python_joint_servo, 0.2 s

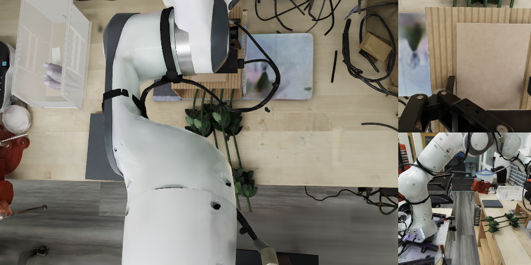R joints 10 45 -5 -73 5 118 5, 743 85 137, -1 1 -100, 3 100 1, 88. Camera 469 -8 865, 12 15 -98, 2 -99 -15
arm.servo_j([0.175, 0.787, -0.093, -1.267, 0.089, 2.063, 0.092])
arm.gripper.move(0.088)

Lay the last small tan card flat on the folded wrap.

arm.servo_j([0.178, 0.784, -0.097, -1.264, 0.081, 2.058, 0.095])
